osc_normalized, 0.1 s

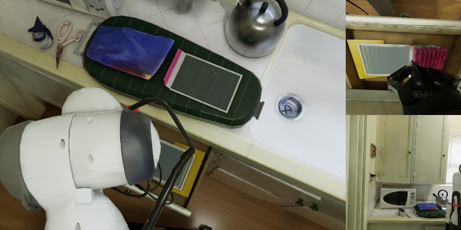R 343 75 -108, -1 -1 -100, 26 97 -1, 4. Camera 171 -82 997, 28 3 -96, 12 -99 0

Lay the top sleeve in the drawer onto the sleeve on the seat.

[-0.010, -0.046, 0.120, 0.000, 0.000, 0.000, 1.00]
